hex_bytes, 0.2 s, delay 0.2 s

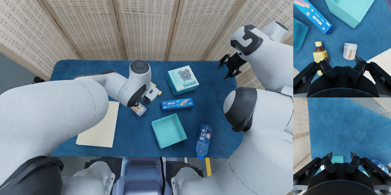R 485 705 444, -24 97 -8, 30 -1 -95, 67. L -18 724 269, 1 100 -1, -61 0 -79, 85. Camera 857, 1 93 36, 100 -1 0

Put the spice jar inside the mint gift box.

7FB8007FD7F17FB8043758067F585F7FC80080A000
